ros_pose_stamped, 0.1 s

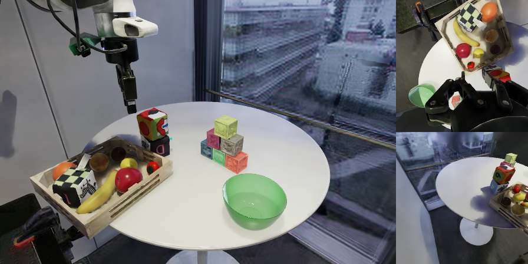R 450 40 253, 0 0 -100, 33 94 0, 53. Camera 190 -490 483, 60 64 -48, 72 -69 0
pose: {position: {x: 0.4497, y: 0.0396, z: 0.2533}, orientation: {x: -0.169, y: -0.986, z: 0.001, w: 0.001}}
gripper: {position: 0.0530}

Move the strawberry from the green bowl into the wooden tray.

pose: {position: {x: 0.4499, y: 0.0402, z: 0.2526}, orientation: {x: -0.169, y: -0.986, z: 0.002, w: 0.000}}
gripper: {position: 0.0525}
